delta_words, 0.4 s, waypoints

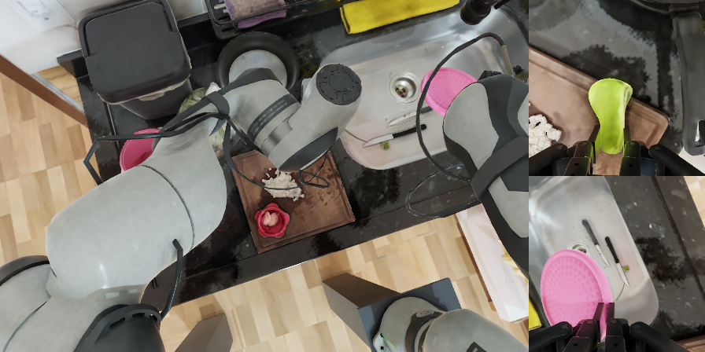R 373 638 230, 3 98 20, -12 21 -97, 7. L 104 827 214, -1 100 0, 71 1 71, 27. Camera 861, 0 98 18, 100 0 0

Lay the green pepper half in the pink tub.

R right 0 tipaway 0 close 7 L left 19 up 71 near 6 tipaway 0 close 1
